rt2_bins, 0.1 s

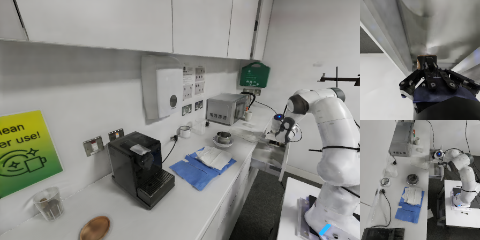R 305 -646 -51, 1 -58 -82, 100 1 0, 19. Camera 228 786 590, 60 -72 -36, -77 -64 -1

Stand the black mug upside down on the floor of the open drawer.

0 128 128 126 128 128 128 254
